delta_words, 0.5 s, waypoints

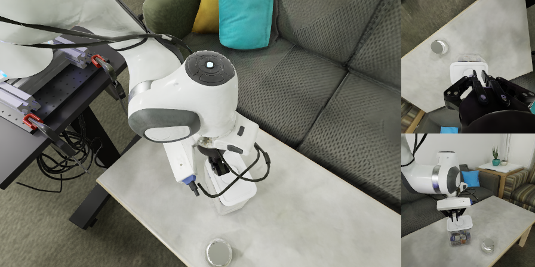R 33 579 264, 5 100 2, -35 0 94, 22. Camera 814, 0 85 52, 100 0 0

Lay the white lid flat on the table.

R right 42 down 43 near 9 tipnear 1 tipright 8 open 52
